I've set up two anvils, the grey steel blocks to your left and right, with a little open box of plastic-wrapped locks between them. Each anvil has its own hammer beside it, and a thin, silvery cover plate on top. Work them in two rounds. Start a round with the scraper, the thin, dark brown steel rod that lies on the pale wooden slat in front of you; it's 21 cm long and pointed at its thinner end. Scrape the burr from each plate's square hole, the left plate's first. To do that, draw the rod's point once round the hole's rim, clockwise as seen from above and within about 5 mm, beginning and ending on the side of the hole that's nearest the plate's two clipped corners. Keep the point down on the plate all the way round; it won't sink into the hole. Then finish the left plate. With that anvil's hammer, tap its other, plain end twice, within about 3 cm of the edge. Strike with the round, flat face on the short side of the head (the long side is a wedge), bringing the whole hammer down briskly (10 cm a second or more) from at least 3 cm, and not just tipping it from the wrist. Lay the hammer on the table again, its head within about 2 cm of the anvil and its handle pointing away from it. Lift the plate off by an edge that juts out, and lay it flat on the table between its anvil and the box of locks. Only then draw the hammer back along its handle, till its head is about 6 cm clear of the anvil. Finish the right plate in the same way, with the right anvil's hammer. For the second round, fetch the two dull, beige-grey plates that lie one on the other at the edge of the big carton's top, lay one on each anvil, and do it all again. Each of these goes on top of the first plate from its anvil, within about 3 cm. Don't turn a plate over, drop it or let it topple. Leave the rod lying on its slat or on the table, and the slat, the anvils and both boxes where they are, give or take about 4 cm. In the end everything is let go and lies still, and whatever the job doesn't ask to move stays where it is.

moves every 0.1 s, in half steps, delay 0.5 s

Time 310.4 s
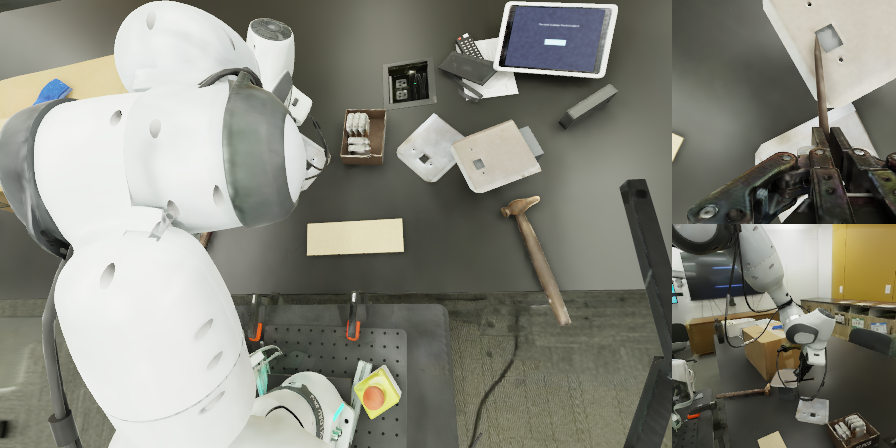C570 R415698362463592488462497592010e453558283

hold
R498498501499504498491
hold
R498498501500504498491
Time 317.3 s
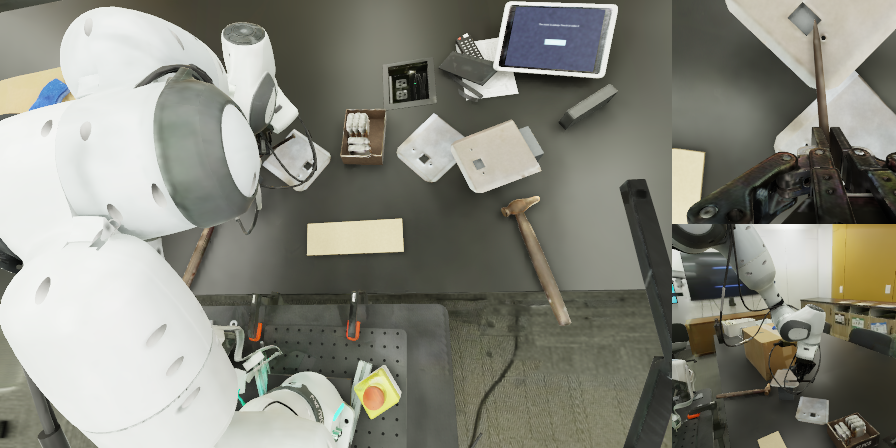C570 R416698363475597492490506599010e444555281

R506502501
R503502503500500498491
hold
R500500502503500497491
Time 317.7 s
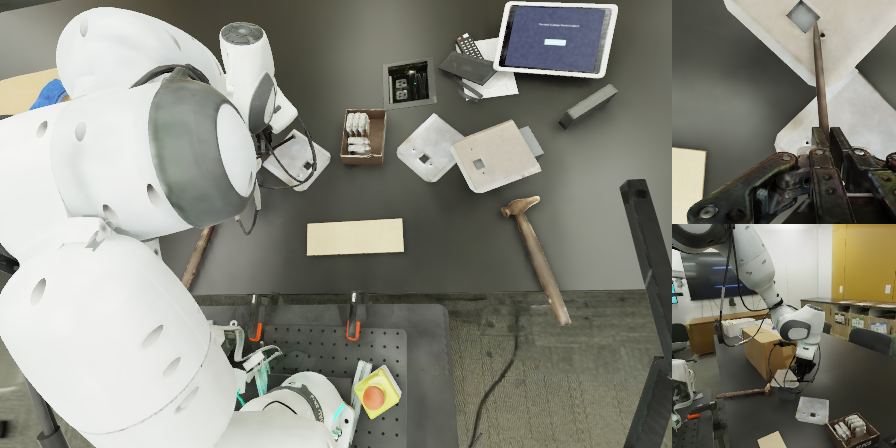C570 R417698363477597493492506600010e444555281

R501502502
R502502500502498499491
R504502501502496499491
R504502501
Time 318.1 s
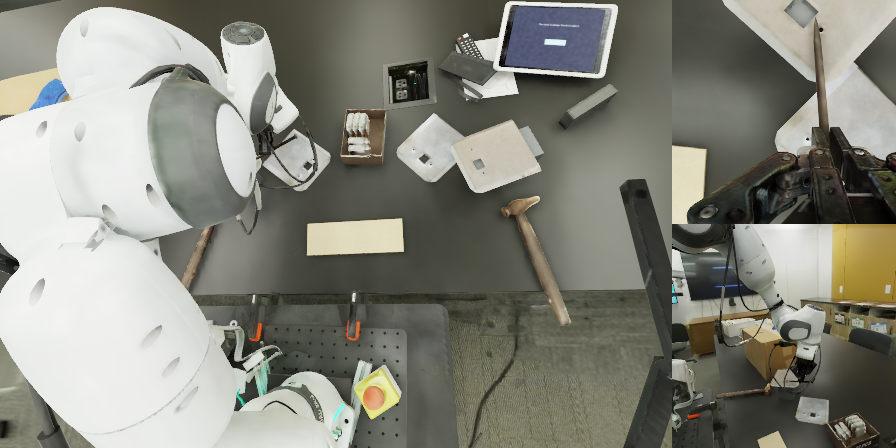C570 R417698363477597493493506600010e444555281

R504502499502494499491
R506502500502494499491
R506502500502494499491
R506502500502494499491
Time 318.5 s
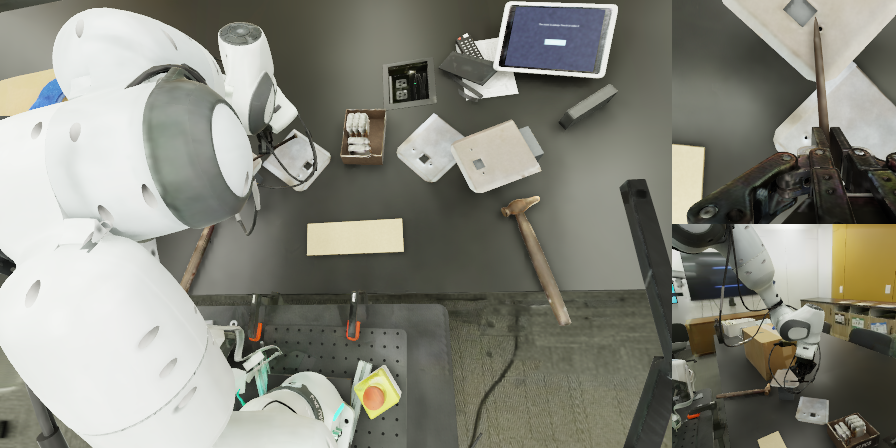C570 R417698363478597493492505600010e443555281

R506502500502494499491
R506500500502492499491
R504500499500492498491
R502500499500494500491
